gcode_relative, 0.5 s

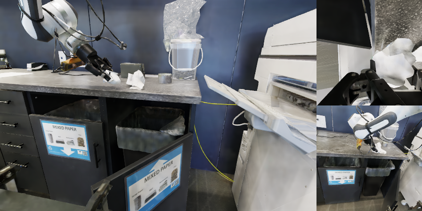R 659 129 60, 9 -71 -70, 99 -4 16, 47. Camera 13 -235 162, 93 20 -31, 22 -98 2

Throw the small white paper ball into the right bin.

G91 G1 X0.2 Y0.2 Z0.0 A0.0 B0.0 C0.0 S7.4
